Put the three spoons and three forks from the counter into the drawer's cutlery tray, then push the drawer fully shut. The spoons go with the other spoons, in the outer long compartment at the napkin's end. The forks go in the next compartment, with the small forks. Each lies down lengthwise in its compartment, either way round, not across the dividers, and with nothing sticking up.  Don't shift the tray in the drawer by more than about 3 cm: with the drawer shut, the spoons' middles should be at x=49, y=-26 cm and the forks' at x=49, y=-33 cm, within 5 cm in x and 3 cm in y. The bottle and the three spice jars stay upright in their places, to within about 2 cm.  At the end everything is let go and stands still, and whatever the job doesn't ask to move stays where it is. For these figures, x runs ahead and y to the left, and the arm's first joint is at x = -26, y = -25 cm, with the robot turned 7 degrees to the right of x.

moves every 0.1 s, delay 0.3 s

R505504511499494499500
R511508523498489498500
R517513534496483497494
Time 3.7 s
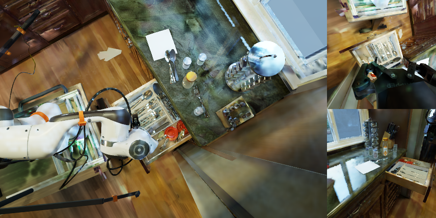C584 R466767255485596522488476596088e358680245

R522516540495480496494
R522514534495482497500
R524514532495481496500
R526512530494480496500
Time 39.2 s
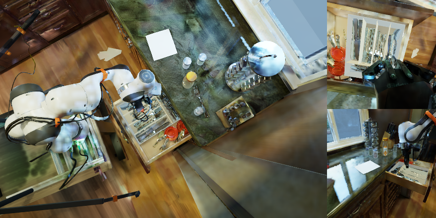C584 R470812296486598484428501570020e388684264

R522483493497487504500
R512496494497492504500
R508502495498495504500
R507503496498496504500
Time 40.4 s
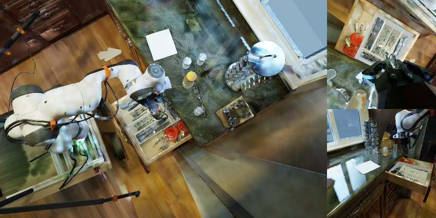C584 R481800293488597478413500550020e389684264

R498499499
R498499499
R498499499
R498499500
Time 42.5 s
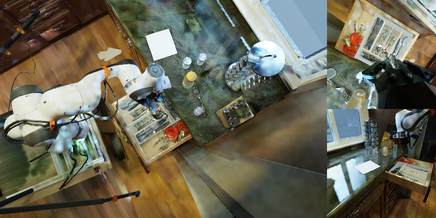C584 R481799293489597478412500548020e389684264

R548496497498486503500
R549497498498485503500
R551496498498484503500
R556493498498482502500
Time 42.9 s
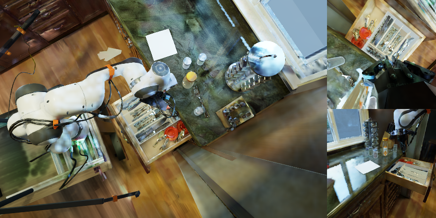C584 R492794293494597478406502535020e392685265

R547495497498486502500
R548496497498485502505
R550496497498484502505
R556494498498482502500
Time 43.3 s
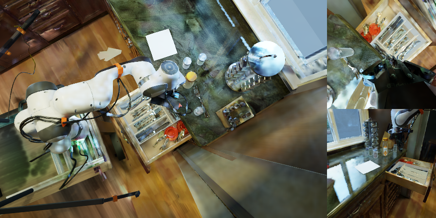C584 R504791293497597477402502522020e399688267

R546496498498486503500
R548496498497485503500
R551496499497484503500
R556495500498482502500
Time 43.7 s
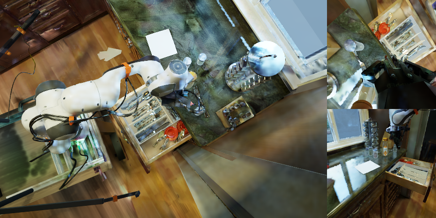C584 R515788292501597476400502508025e405692269

R547498500498485502500
R548499500498485502500
R550498501498483502500
R555496501498481502500
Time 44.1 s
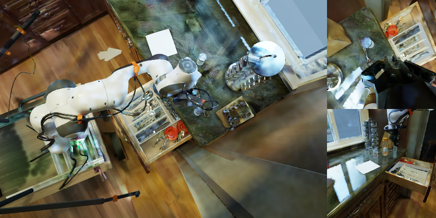C584 R526785291504597476400502494025e412697271

R545499502498485502500
R546510502499486502500
R547519503499486502500
R543521503499487502500
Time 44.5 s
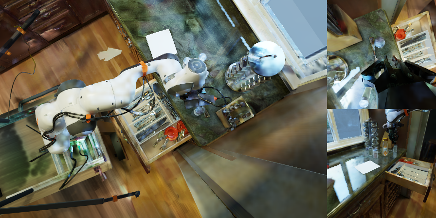C584 R538782290507597476402502479025e419703272

R535528503499490502500
R526531504499493502500
R519531505499495502500
R515527506500496502500
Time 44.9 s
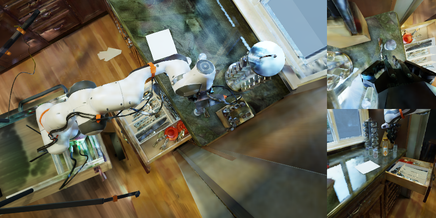C584 R549785289510597476405502468025e427712273

R514523506500497501500
R513520505500497500500
R512518505500497500500
R512518505500497500500
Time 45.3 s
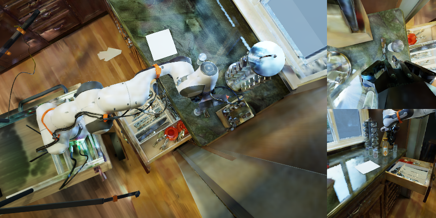C584 R551791290509597475406500467025e430717274

R513518505501497500500
R513518505501497499500
R513516505501497499500
R512514505501497499500
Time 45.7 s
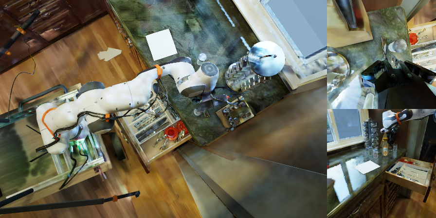C584 R552794290508596475406499467025e432719274

R511511506501497499500
R511510506501497499500
R511509506501497499500
R511510506501497499500
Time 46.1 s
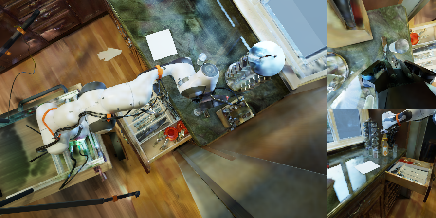C584 R552796289508596475406499467025e432720274

R510509505501497499500
R508507503
R505504502
R502500501
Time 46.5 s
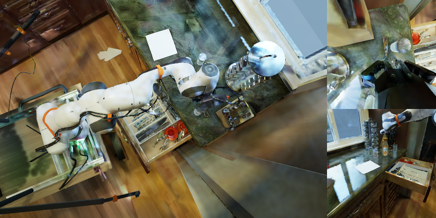C584 R554797290509597475406500466025e433721274

R500498501
R498497501
R497498500
R497499500
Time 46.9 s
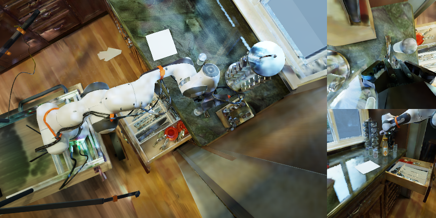C584 R556799291510597476407500464025e434724275

R496500500
R496500500
R496500500
R496500500
R496500500
R496500500
R496500500
R496500500
R497499500
R498499500
R498498500
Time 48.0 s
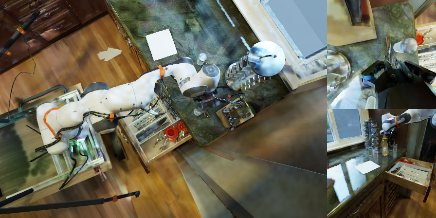C584 R556799291510597476407501464025e434724275

hold
hold
hold
hold
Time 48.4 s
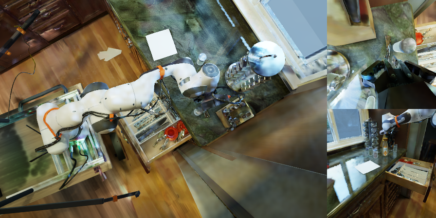C584 R555798291509597476407500464025e434723274

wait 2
R501511497
R501522494
R502529494
R503532493
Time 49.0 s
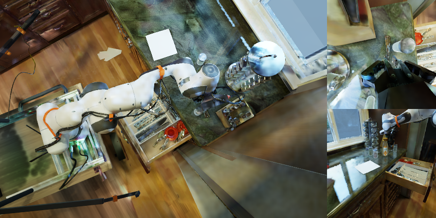C584 R555798291509597476407500464025e434723274

R504527494
R505523496
R507515497
R507510498
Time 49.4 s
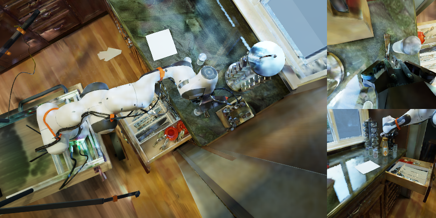C584 R553806290508597476407499464025e434723274

R508506498
R508505498
R508504498499501498475
R508504498499501498475
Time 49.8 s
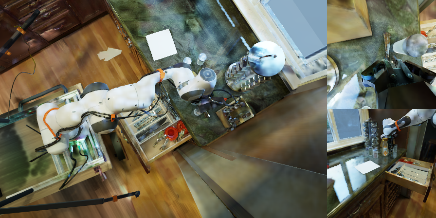C584 R553809289508597476407499463025e434723274

R508504498499501498479
R507504498499501499488
R506503498499501499493
R505503498499501499493
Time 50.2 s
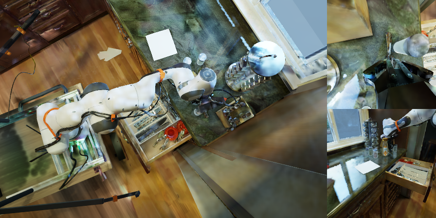C584 R554809290509597477407499463009e434723274

R504503499499501500493
R503503499
R503503499
R501503499
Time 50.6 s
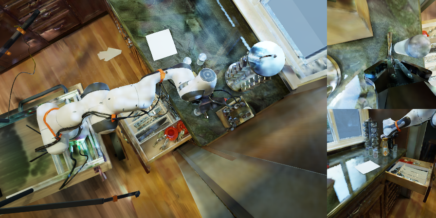C584 R554809289509597477407500464007e434723274

R500503499
R499492500
R499481500
R499462500
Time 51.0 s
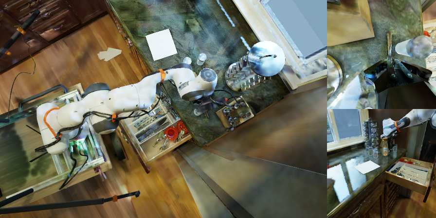C584 R556809289510597477407501464007e435724274

R500443500
R500428500
R500421499
R498439499
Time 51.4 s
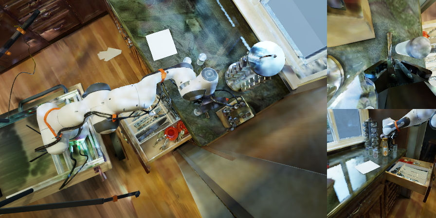C584 R556806289510597476406501465007e435725274

R497460500500497501493
R496480500500497502493
R495490500500497503493
R494492500500497503493
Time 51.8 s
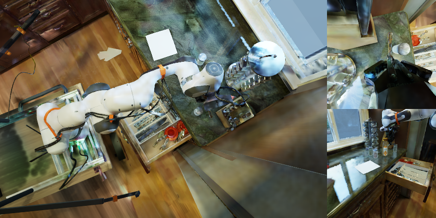C584 R558789289510596475406502467007e435725274

R495490500500497502493
R496489500501497502493
R497491501
R497494501
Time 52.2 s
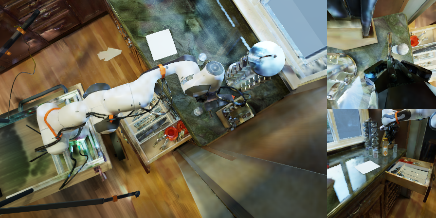C584 R557788289510596475406501466007e435726274

R498498501
hold
R498501500
R499501500
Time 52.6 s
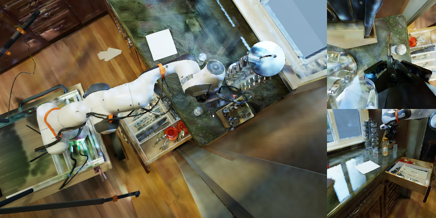C584 R557785289509596475407500464007e436726274

hold
hold
hold
hold
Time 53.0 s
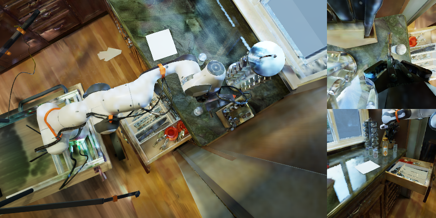C584 R557785289509597476407500464007e435725274

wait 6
R493491494500503500493
R487482487500506500493
R474479481500512499493
R462479476500517499493
R459483478499518499493
R454490480499519499493
R452497481499520498493
R455501484499519497493
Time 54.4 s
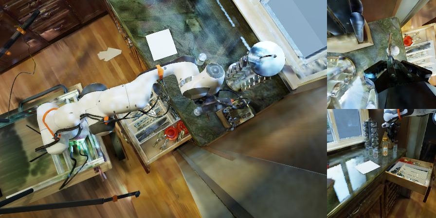C584 R551781284506597475404499473007e432718272

R452504488499519497493
R450505492499519497493
R450505495499518496493
R449506500500518496493
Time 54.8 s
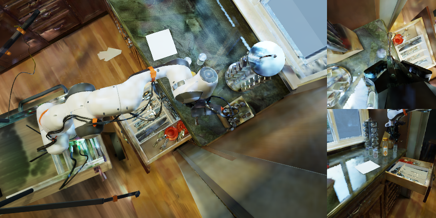C584 R539779279500597474401497490007e423707270

R449507503500517496493
R448507505500518496493
R463505503500513495493
R464505503500513495493
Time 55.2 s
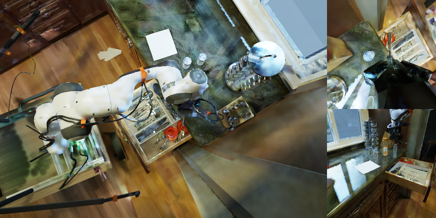C584 R525782279494596474400496506007e414698268

R462506504500514495493
R458507505500517495493
R468504504500513495493
R467506504500514495493
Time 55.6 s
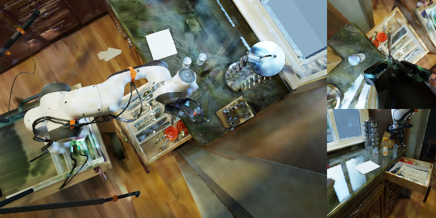C584 R513784281491596474402496518007e406692267

R466508505500515495493
R461511506500517495493
R471508504501513495493
R471512504501514495493
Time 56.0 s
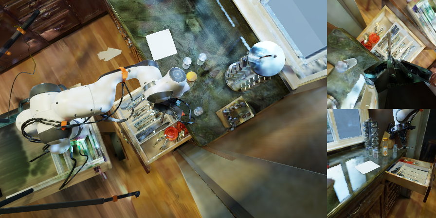C584 R501787282488596475405496531007e399688265

R470515504501516495493
R466520504500518495493
R465526504500519495493
R466530504500520495493
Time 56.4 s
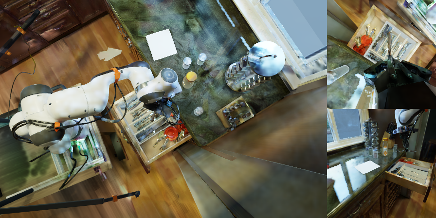C584 R491791284485596476409496542007e394686264

R468532503500520495493
R473535502501520495493
R477537501501519495493
R480538500500519495493
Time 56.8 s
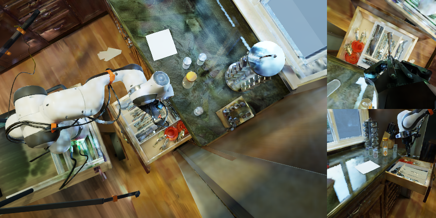C584 R480800284481596478418497557007e390684262

R488526500500514496493
R491528499500514496493
R494532499500515496493
R493540498500517496493
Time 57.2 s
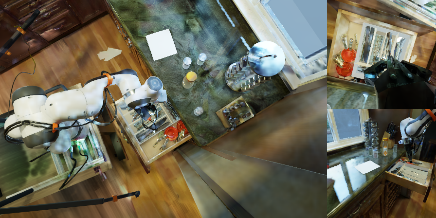C584 R471812284478596481428498570007e389684262

R497533497500514496493
R500536497500511497493
R503539498500509497493
R505542498500509497493
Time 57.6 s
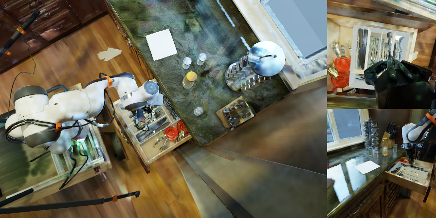C584 R465821284477596484438498578007e391684263

R506542498499507497493
R508540498499506497493
R510532499499504497493
R511525499500504497493
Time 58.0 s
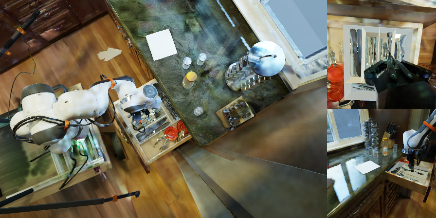C584 R463832284476596486443498582007e396687265

R512515500500503497493
R512507500500503497493
R513502500500503497514
R513501500500502496513
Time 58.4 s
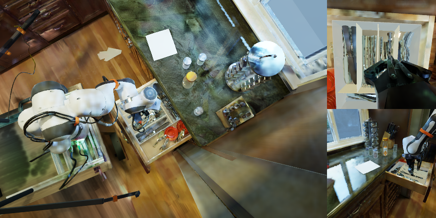C584 R462841283475596486444498583007e402690268

R513500500500502496513
R513500500500502497500
R510500499499502498500
R508501499
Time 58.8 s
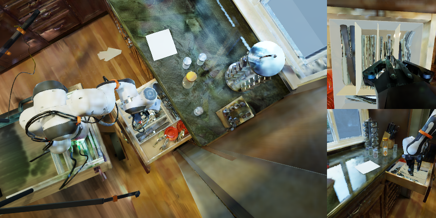C584 R462842283476596486445498583018e403690268

R505502499
R502503499
R501503499
R500502499
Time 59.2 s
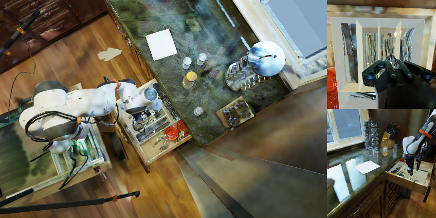C584 R465842284478597487446499584020e403690268

hold
R501491500
R502482501
R501470500500500498500
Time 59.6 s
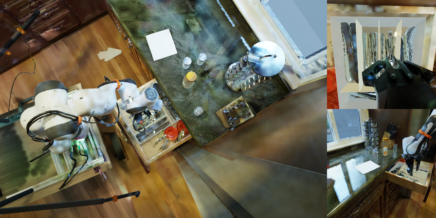C584 R465842283478597486447500585020e403691269

R497458499501500498500
R489444495503500496500
R482434492504499494500
R475428489506499492500
